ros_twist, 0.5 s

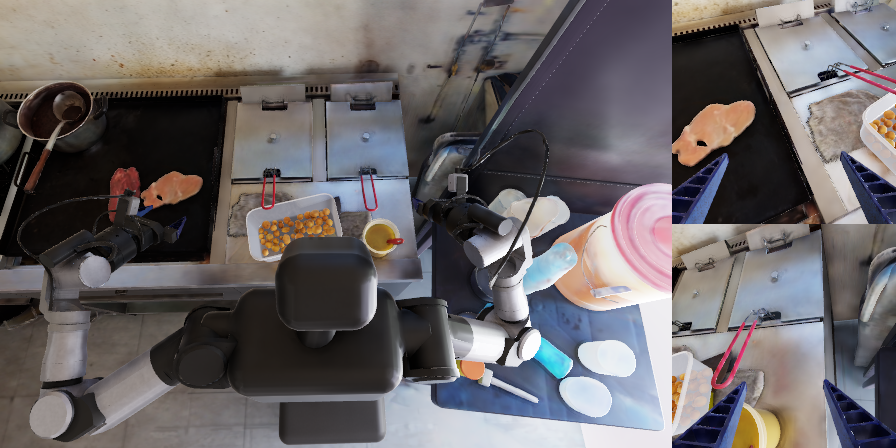R 367 -301 373, 71 30 -64, 10 -94 -33, 70. L 342 419 380, 76 -31 -57, -36 -93 3, 103. Camera -39 -37 1279, 35 -1 -94, -3 -100 0

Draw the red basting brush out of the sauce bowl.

right_twist: {linear: {x: -0.087, y: 0.026, z: -0.015}, angular: {x: 0.28, y: 0.61, z: -0.08}}
right_gripper: {position: 0.051}
left_twist: {linear: {x: 0.000, y: 0.000, z: 0.000}, angular: {x: 0.00, y: 0.00, z: 0.00}}
left_gripper: {position: 0.103}
